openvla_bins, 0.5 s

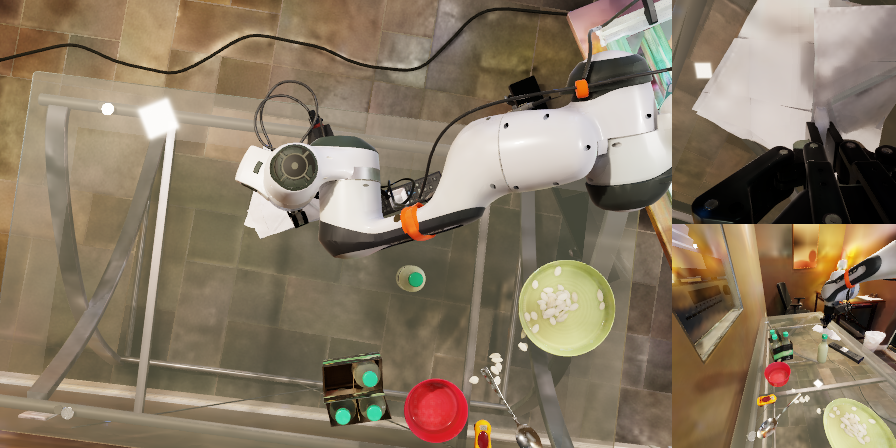R -91 -49 1438, -9 9 99, 38 92 -5, 9. Camera 1508, -1 -5 -100

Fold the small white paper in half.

114 91 57 133 85 135 1
